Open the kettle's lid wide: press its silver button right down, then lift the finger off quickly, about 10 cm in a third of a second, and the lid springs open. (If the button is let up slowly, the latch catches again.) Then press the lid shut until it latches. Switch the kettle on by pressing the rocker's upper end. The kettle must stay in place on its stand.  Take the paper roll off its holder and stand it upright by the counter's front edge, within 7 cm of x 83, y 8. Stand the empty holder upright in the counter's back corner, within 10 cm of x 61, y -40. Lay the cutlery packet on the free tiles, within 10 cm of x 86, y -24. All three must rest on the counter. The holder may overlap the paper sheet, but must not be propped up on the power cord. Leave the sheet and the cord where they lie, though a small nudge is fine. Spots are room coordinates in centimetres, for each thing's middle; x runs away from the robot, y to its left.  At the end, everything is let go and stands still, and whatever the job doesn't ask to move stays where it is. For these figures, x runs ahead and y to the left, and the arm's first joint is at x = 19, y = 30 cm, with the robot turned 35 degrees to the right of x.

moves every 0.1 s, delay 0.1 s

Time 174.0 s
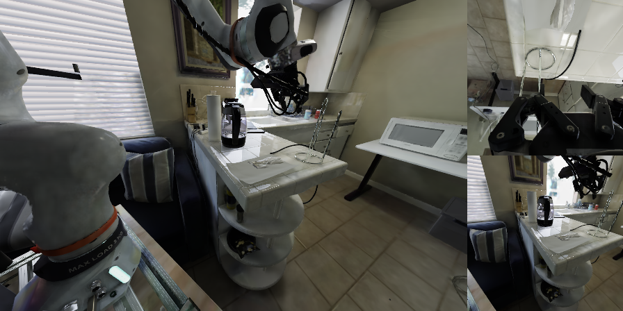C524 R555512388543585531445497584065e436442295

R465528484495502510505
R471534484494503510500
R474540484493503510500
R478541485493503509500
R484547487493504510500
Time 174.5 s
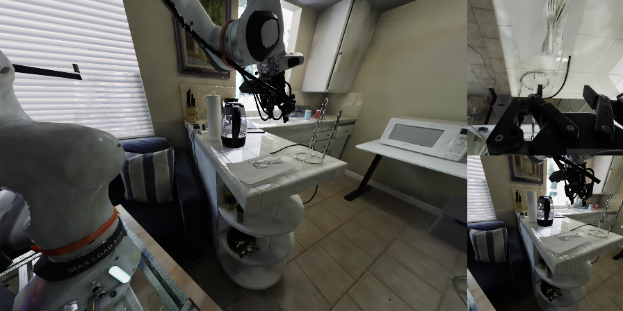C524 R544523385533590527446495584071e435442291

R489550490493504510500
R494551491493504510500
R499541493494503507500
R502535495494502506500
R504530496495501505500
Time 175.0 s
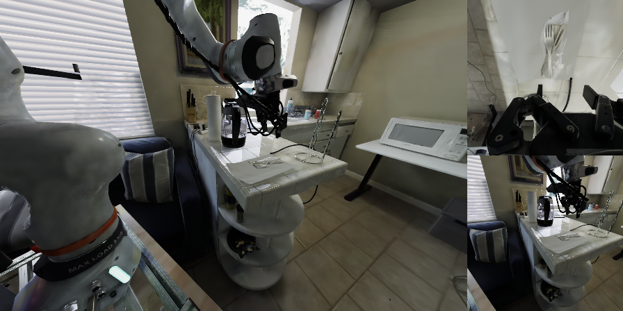C524 R539537383524595522449493586071e436442297

R505528496495501504500
R507524496495501503500
R507520496495501502500
R508516497496501502500
R508514497496501501500
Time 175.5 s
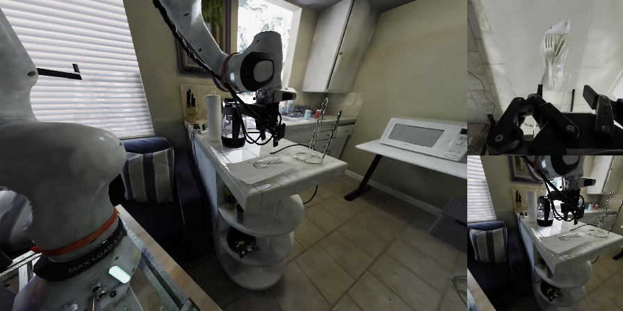C524 R538545383519596519450493586071e436442304

R508512496496501501500
R508512496496501501500
R508511496497501501500
R507508496497501501500
R507505496497501500500
